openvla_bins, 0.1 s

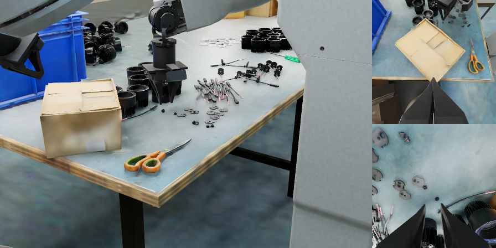R -54 -65 1159, 1 92 39, -94 15 -32, 28. L -289 -100 869, 34 49 80, 85 20 -49, 0. Camera 426, 0 -92 -39

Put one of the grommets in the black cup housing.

128 130 129 128 128 128 82 128 128 128 128 128 128 0
